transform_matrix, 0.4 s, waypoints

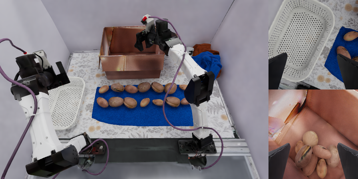R 556 -6 275, 66 66 -35, 70 -71 -2, 84. L 249 410 304, 68 29 -68, 39 -92 0, 92. Camera -126 23 852, 51 2 -86, 0 -100 -2
right matrix: 0.261 0.704 0.661 0.556 0.236 -0.710 0.663 -0.006 0.936 -0.017 -0.352 0.275; gripper: 0.084
left matrix: 0.623 0.390 0.678 0.249 0.264 -0.921 0.287 0.410 0.736 0.000 -0.677 0.304; gripper: 0.092

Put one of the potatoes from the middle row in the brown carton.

right matrix: 0.259 0.706 0.659 0.553 0.240 -0.708 0.665 -0.005 0.935 -0.014 -0.353 0.280
left matrix: 0.621 0.388 0.681 0.249 0.266 -0.922 0.282 0.410 0.737 0.006 -0.676 0.304
